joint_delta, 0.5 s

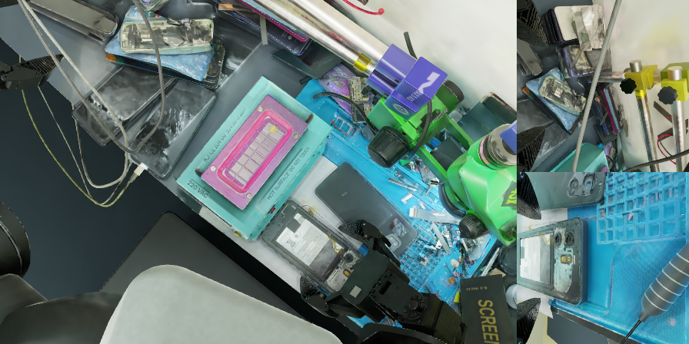R joints 6 -30 31 -125 -151 -37 -68, 266 -31 7, 0 62 -79, -100 -1 0, 91. L joints 33 8 61 -139 2 44 -76, 268 450 186, 76 -30 -58, -37 -93 0, 92. Camera 172 15 1073, 12 10 -99, 62 -79 0

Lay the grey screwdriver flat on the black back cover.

R502492496465507474480501
